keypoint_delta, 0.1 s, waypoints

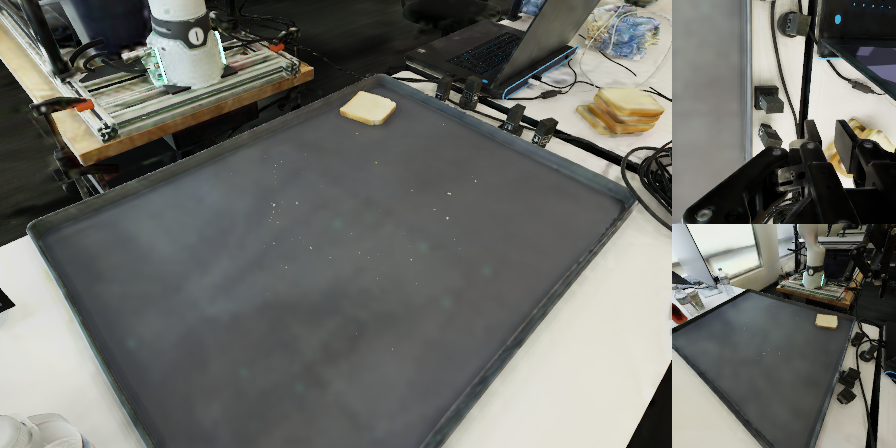R 320 200 760, 22 95 22, 66 -31 69, 19. Camera 466, 2 72 70, 100 -3 0

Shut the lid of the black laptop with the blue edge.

R537498503511495513495502494
